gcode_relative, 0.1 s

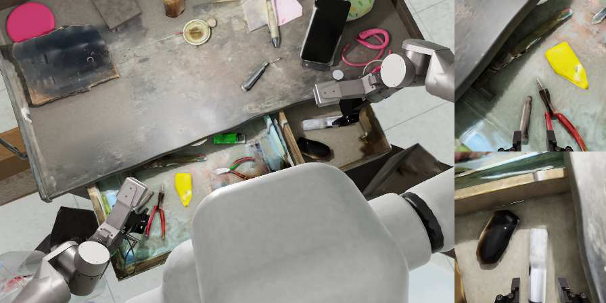R 266 -331 -1, 6 33 -94, 98 -22 -2, 40. L 224 207 -6, 36 -38 -85, -78 -62 -5, 27. Camera 65 40 1050, 20 -8 -98, -37 -93 0

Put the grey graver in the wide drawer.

T1 G91 G1 X18.1 Y16.5 Z10.4 A-0.1 B0.1 C4.9 S41.8
T2 G91 G1 X-28.0 Y4.9 Z4.0 A-2.1 B-1.9 C6.4 S27.6
